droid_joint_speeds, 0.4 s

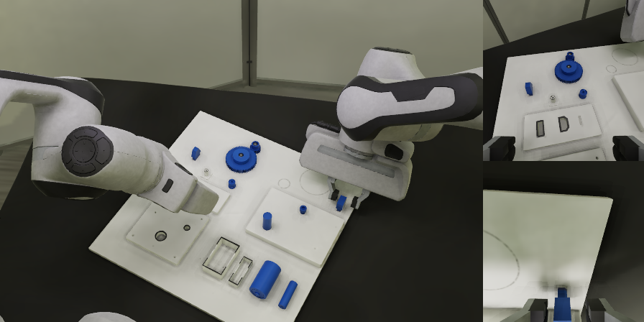R joints -25 54 43 -103 -20 117 92, 519 -72 30, -49 17 -86, -35 -94 1, 29. L joints 69 43 -52 -134 123 178 -12, 487 224 101, 47 -32 -82, -56 -83 0, 78. Camera -125 64 955, 61 5 -79, 9 -100 0

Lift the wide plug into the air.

[0.02, -0.01, -0.02, 0.00, 0.02, 0.01, -0.01, 0.62, -0.01, -0.01, 0.00, 0.00, 0.00, 0.00, 0.00, 0.00]
